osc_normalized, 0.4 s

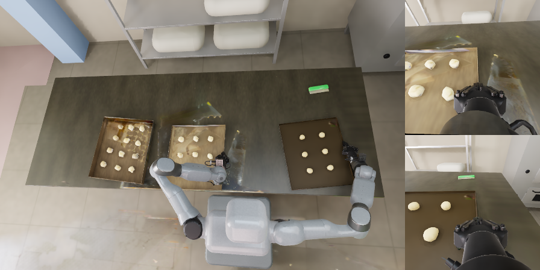R 573 -679 10, 81 10 -57, 13 -99 1, 3. L 494 101 10, 71 -3 -70, -4 -100 1, 3. Camera 5 -21 1725, 33 15 -93, 5 -99 -14

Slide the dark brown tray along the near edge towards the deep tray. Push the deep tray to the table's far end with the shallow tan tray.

[-0.006, 0.253, -0.007, -0.001, 0.003, 0.000, 1.00, 0.081, 0.272, 0.004, 0.000, 0.002, 0.015, 1.00]
